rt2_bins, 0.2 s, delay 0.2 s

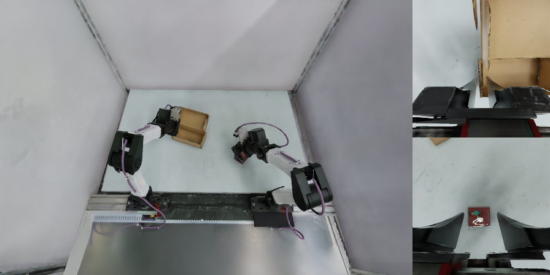R 274 -173 55, 47 48 -74, 73 -68 1, 88. L 410 203 47, 61 -22 -76, -34 -94 0, 25. Camera -179 2 985, 50 2 -87, 1 -100 -1

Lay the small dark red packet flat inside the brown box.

0 127 127 123 128 129 128 0 128 128 128 128 128 128 184
